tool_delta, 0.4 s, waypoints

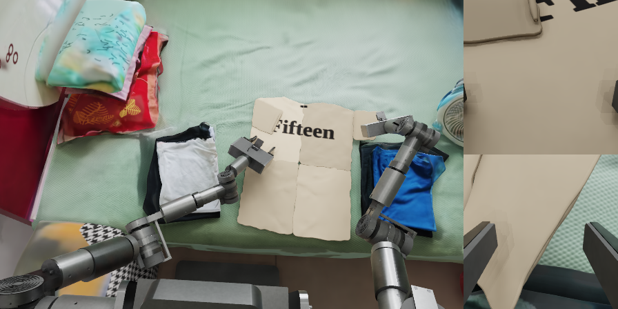R 554 1092 638, 16 85 50, 96 -25 12, 49. L 123 1179 608, 50 53 68, 81 0 -59, 80. Camera 1194, 0 90 43, 100 1 0

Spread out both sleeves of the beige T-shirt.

R497518498500500500502 L500500500500500500501
